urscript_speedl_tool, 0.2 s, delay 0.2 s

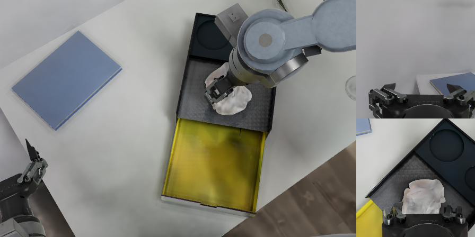R 99 853 391, -12 98 17, 83 1 56, 71. L -345 824 253, -41 28 87, 90 -2 44, 103. Camera 931, 0 93 36, 100 0 0

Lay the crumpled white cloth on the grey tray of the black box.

speedl(in_tool([0.001, 0.000, 0.002, 0.00, 0.00, 0.00]), a=5) # right
rq_move(118) # right
speedl(in_tool([0.000, 0.000, 0.000, 0.00, 0.00, 0.00]), a=5) # left
rq_move(0) # left
